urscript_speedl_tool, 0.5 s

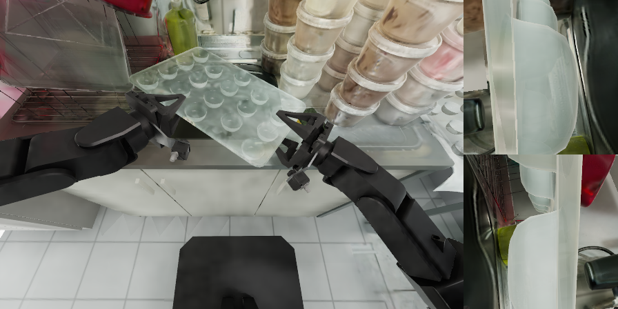R 94 294 235, -80 -9 59, 18 -98 9, 64. L -110 267 279, 57 18 80, -17 98 -10, 18. Base. Camera 398, 0 87 49, 100 0 0

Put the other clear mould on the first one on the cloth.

speedl(in_tool([-0.001, -0.002, 0.000, 0.01, 0.00, 0.00]), a=5) # right
rq_move(255) # right
speedl(in_tool([0.000, 0.000, 0.000, 0.00, 0.00, 0.00]), a=5) # left
rq_move(255) # left
set_base([0.000, 0.000, 0.000])
